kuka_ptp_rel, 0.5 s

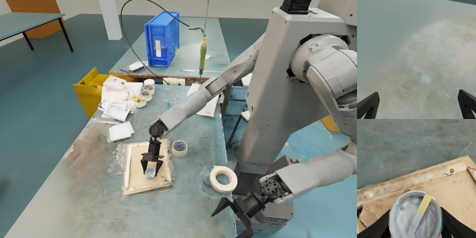R joints -42 0 63 55 -9 -23 42, 598 291 50, 6 73 -68, 100 -7 1, 53. L joints -44 -1 32 -129 25 21 -10, 284 523 151, 77 52 -38, 56 -83 0, 90. Camera 412 736 819, 8 -74 -67, -99 -11 0

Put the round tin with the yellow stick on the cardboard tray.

R: PTP_REL {A1 0.31, A2 0.14, A3 0.18, A4 -1.61, A5 0.28, A6 1.32, A7 -0.04}
R: GRIP(47.5)
L: GRIP(89.3)
